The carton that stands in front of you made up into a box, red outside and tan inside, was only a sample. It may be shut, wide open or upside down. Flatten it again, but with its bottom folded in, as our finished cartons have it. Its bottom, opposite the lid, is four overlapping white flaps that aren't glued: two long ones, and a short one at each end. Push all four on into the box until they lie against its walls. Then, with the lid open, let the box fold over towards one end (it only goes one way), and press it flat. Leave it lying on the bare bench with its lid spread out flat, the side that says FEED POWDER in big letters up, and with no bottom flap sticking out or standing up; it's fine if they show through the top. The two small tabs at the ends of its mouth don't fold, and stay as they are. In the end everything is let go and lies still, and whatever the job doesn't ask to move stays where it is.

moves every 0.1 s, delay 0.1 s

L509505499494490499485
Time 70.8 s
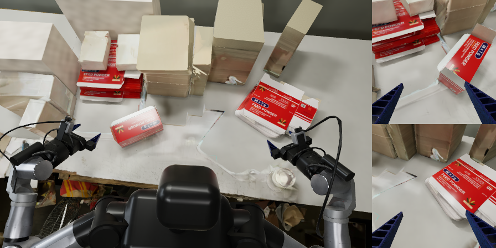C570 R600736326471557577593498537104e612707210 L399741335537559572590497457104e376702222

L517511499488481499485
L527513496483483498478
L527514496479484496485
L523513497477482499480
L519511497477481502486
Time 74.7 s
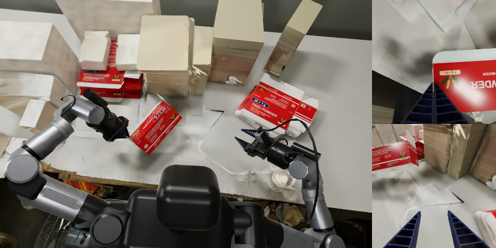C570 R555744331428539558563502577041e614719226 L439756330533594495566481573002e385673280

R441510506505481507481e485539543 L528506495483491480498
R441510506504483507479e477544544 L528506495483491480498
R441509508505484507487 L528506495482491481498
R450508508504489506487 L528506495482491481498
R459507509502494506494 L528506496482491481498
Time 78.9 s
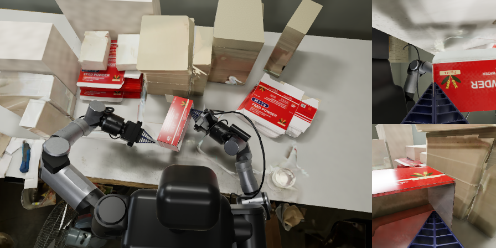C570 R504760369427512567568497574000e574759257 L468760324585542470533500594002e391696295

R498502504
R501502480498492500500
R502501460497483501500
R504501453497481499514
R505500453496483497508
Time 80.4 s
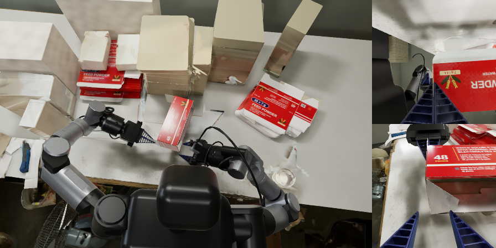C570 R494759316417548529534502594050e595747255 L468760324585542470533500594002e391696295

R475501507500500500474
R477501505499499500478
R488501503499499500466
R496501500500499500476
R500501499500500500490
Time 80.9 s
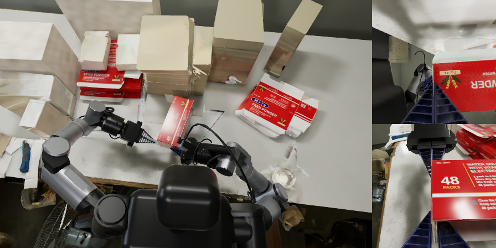C570 R484759319417548528533502594005e587750263 L468760324585542470533500594003e391696295

hold
hold
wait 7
L500500500500500500514
L500500500500500500509
L500500500500500500506
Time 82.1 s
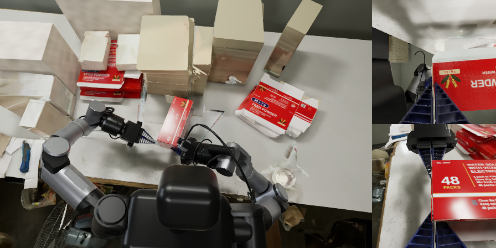C570 R484759318417548528533502594005e587750263 L468760324585542470533500594009e391696295

R500499502 L500500500
R500499502 L500500500
R500499501
L500500500500500500511
L500500500500500500511
L500500500500500500506
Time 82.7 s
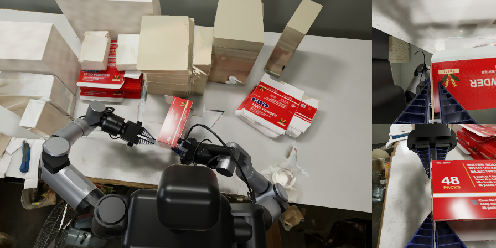C570 R484759318417548528533502594005e587751261 L468760324585542470533500594022e391696295

hold
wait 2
R489513488502500503496 L487491504
R479527476503500505496 L474482508
R475535465501499506496 L467479513
R476535464502499506496 L468479514
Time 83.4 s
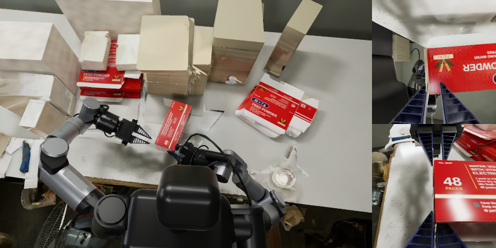C570 R479765314415542531534499594006e586754254 L461755325585542468535501594023e390695294

R495531468500498504494 L481487512e495505494
R513524474498498502493 L494495507e494509494
R526518487499501500495
R528513489499501500495
R529511490500500500495
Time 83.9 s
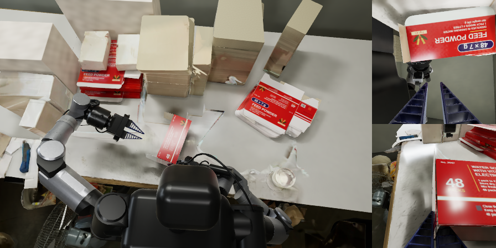C570 R483777302412537531533500594005e592751236 L455751329586542470533499594023e389697292

R530511490
R530512491 Le497509496
R530513491 Le496510496
R518509494 L502498501
R506505497
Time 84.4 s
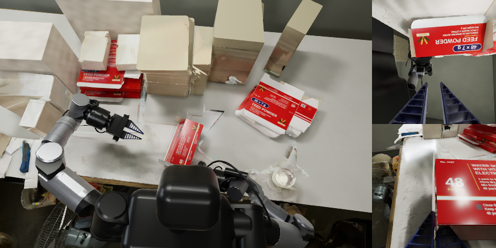C570 R495782298412536531533499594005e603740231 L454751329586542470533500594023e388698291

hold
hold
hold
hold
hold
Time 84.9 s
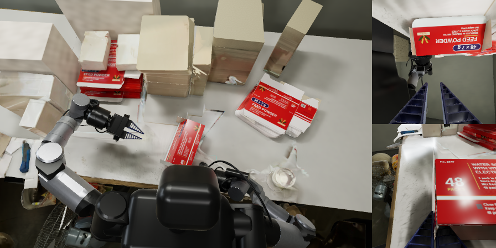C570 R496782297412537531533499594005e604738230 L455751329585542470533500594023e388698291

hold
hold
hold
R508504498
R515508495
R512508497499501499514
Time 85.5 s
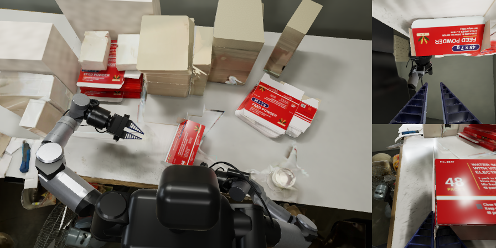C570 R498783296412536531532499595005e605737230 L455751329585542470533500594023e388699291

R504504500499501499507e504495503
Re502497504
hold
hold
hold
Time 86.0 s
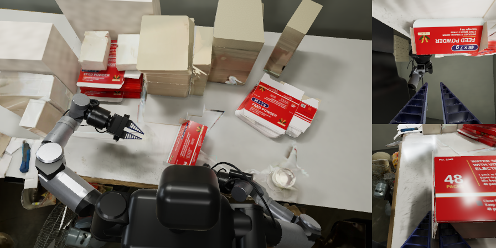C570 R500784296413538531533500594012e607734230 L455751329585542470533500594023e388699291

hold
R500500500500500500511
R500500500500500500511
R500500500500500500506
hold
hold
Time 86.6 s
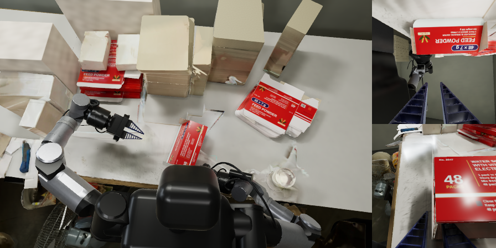C570 R500784296413537531533500594022e608734230 L455751329585542470533500594023e388699291

hold
R517493495499499498500
R533486490498499495500
R535476489498497498500
R529468489498494502500
R516458500497492503489e475534467
R510446509496492502489e493516509
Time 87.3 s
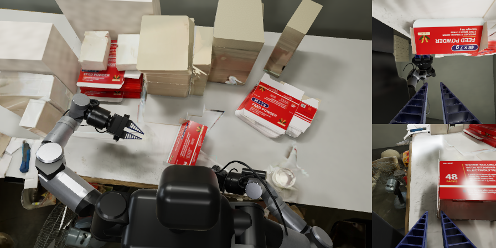C570 R511773290411540522525504597020e610727225 L455751329585542470533500594023e388699291

R493465530498493492490
R478489544499494483495
R472500549502499478491
R472503550505503476494
R485506539505501486500
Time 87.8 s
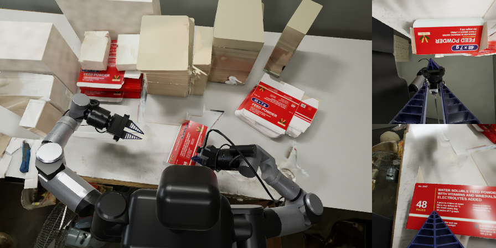C570 R504764312426565517524502597000e608730256 L455751329585542470533500594023e388699291

R500511531502499497500
R511514529
R510509530
R509507531
R510508531
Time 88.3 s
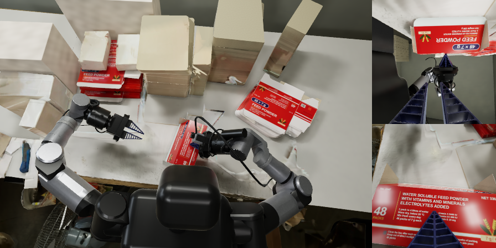C570 R507768326427566517522499597000e603730270 L455751329585542470533500594023e388699291

R510509531
R510511530
R510516529
R509520528
R508525523
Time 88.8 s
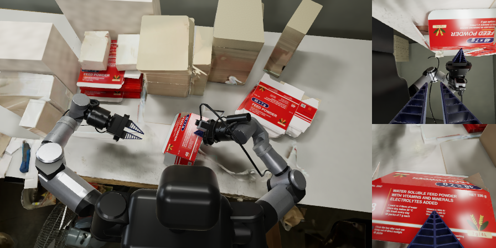C570 R512774341427566517522499597000e598732275 L455751329585542470533500594023e388699291

R506527518
R504529512
R502530509
R502519504
R502507500
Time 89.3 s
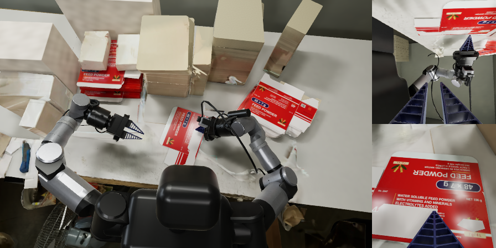C570 R515787349427566517522499597000e593736278 L455751329585542470533500594023e388699291

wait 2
R500502500
R500504500
R500505500
R500506499
R500506499
